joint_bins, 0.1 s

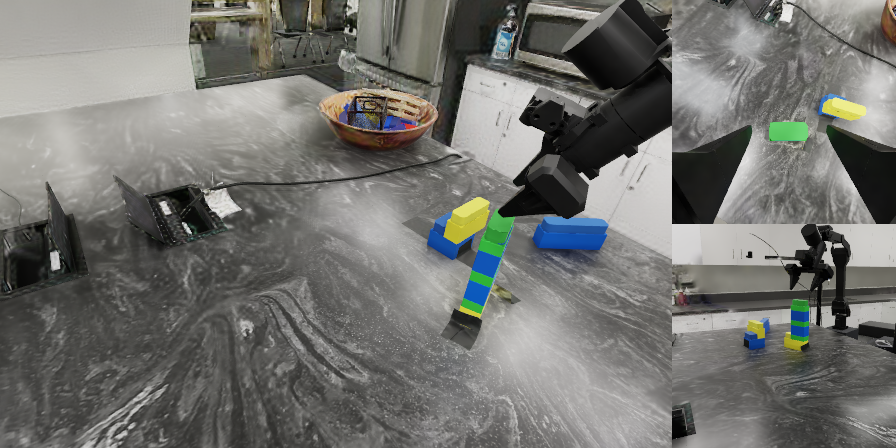R joints 11 97 98 -57 5 7, 426 67 234, 56 1 -83, 4 -100 1, 86. Camera 386 575 494, 43 -69 -58, -84 -55 4

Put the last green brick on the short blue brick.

done
